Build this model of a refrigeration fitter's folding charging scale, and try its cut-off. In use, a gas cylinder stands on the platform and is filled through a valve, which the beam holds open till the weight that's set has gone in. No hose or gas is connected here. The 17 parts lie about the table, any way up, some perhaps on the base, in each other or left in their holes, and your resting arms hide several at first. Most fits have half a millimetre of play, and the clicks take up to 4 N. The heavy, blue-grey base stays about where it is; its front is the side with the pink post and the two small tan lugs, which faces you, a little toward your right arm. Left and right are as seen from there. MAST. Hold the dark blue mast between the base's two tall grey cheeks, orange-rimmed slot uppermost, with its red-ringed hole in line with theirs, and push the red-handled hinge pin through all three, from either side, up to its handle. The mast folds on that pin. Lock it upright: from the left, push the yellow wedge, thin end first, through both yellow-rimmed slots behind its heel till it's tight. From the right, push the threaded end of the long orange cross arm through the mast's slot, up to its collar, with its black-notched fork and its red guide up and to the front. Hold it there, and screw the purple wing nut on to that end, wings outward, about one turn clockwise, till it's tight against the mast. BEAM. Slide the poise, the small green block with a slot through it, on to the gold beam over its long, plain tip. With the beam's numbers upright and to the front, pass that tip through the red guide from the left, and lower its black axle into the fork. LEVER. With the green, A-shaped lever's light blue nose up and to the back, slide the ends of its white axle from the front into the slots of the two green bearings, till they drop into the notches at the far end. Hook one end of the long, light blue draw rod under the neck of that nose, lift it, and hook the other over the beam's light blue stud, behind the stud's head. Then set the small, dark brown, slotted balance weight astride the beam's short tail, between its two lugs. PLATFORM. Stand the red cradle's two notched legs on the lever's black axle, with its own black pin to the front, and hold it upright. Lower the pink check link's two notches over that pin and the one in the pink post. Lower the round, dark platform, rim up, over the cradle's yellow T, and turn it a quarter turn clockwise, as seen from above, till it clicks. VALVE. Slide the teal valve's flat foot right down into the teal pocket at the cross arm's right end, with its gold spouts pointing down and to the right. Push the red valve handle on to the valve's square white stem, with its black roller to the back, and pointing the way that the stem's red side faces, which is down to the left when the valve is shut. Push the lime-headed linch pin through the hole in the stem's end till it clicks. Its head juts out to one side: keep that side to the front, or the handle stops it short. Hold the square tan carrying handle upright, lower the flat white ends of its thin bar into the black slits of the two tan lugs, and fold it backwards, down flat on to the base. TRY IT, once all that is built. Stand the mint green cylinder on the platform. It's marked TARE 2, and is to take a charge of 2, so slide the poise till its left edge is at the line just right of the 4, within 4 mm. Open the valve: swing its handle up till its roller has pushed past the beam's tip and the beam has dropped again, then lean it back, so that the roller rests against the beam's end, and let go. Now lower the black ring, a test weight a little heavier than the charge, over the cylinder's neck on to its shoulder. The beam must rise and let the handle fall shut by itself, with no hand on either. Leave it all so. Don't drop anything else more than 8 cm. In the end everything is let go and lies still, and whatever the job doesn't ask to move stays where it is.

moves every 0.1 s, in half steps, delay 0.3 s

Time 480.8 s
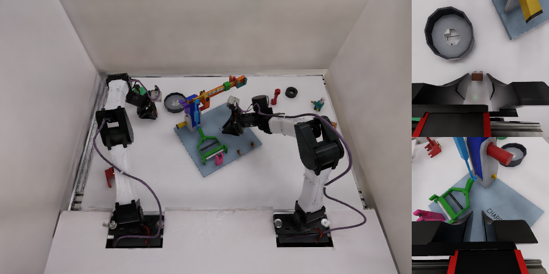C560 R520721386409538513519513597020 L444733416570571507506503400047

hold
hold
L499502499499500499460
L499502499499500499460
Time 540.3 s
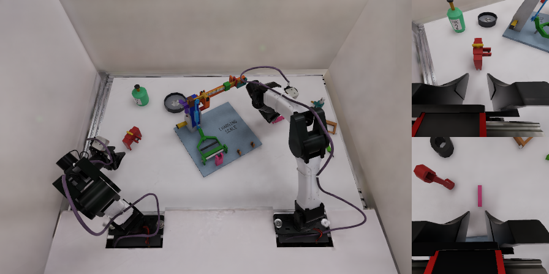C560 R577723404563571532543502410038 L414719362546527585588500453050

hold
R496500501
R494500503
R496500501
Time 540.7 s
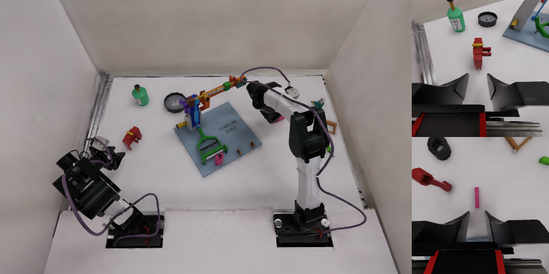C560 R579722403564570530543500410038 L413720362545527585588500453050

R496500501
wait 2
R507514513503496503500 L500502514501498501500
R516528523503494503500 L499502528503496503500
R523536525503494503500 L503506535
R531542521 L509510533
R528540515 L512516524
R521536511497496503500 L513514523501496499500
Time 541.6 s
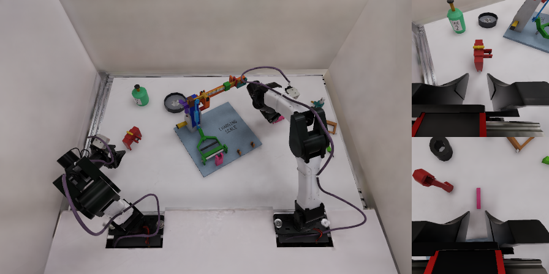C560 R579723404564570532543502410038 L414719365546527585588501453050

R517532506497496503500 L512514522
R514530503496496504500 L511514520
R510528499496496504500 L507510513
R509526497494496503500 L505510511
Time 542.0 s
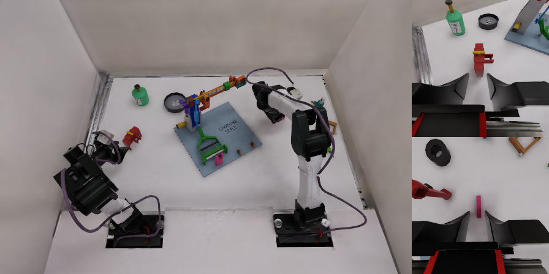C560 R584728407564569532542503409038 L416721370546527585588500452050

R507528496493496504500 L505510509501498501500
R506526495493496504500 L508512506
R504522493493496504500 L511514503
R502520493493496504500 L511514503500500500500
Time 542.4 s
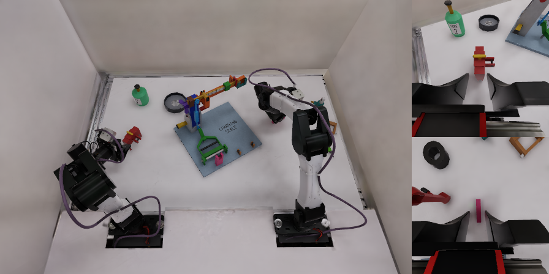C560 R586729408565569532542503409038 L418721372546526585588500453050

R499518493493496504500 L510514502
R497518494494496505500 L506514497
R497516494496496504500 L503510494
R497514494496496504500 L502506496
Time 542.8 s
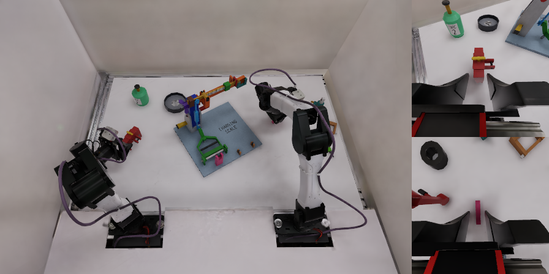C560 R587730408565569531541503409038 L419722374547527584588500452050

R499510496 L503506494
L503506494
L503506494
L500504497
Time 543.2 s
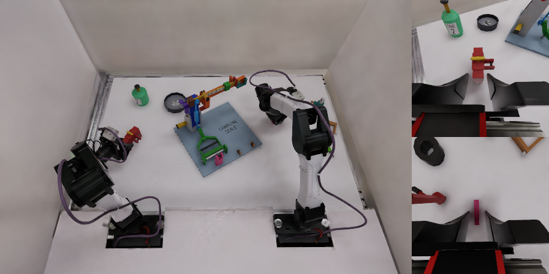C560 R587732407564571531543501409038 L419723374547527584587499451050

hold
hold
hold
hold
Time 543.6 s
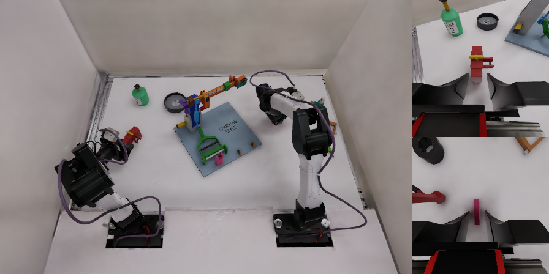C560 R587733407563572531543501410038 L420723373546527585588500452050

hold
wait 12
R500496500500500500462 L501500499499500499460
R500496500500500500462 L501500499499500499460
R500496500500500500476 L501500499499500499461
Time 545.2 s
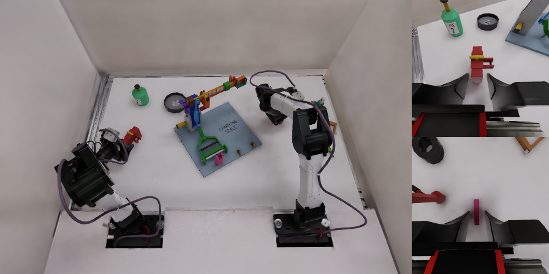C560 R587733407563572531543501410038 L420723373546527585588500452050

R500496500500500500489 L501500499499500499477
R500498500500500500489 L501500499499500499477
R500498500500500500489 L501500499499500499477
hold
